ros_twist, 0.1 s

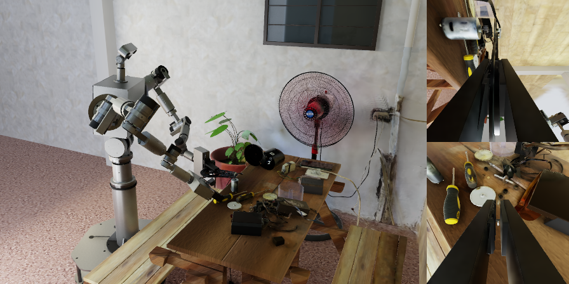R 481 -380 87, 68 35 -64, 46 -89 0, 5. L 435 -113 95, 67 -74 0, 0 0 100, 7. Camera 617 -1835 875, -10 93 -34, 99 11 0

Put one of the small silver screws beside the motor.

right_twist: {linear: {x: -0.078, y: -0.019, z: -0.063}, angular: {x: 0.00, y: 0.00, z: 0.00}}
right_gripper: {position: 0.003}
left_twist: {linear: {x: 0.000, y: 0.000, z: 0.000}, angular: {x: 0.00, y: 0.00, z: 0.00}}
left_gripper: {position: 0.000}
